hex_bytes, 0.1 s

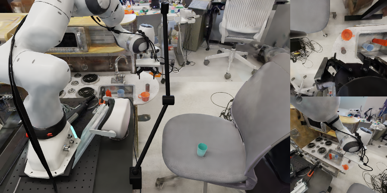R 9 737 1094, 0 100 -1, -100 0 0, 88. Camera 849, 0 63 78, 100 0 0

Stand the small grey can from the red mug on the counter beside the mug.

7FD8087FE800800800000
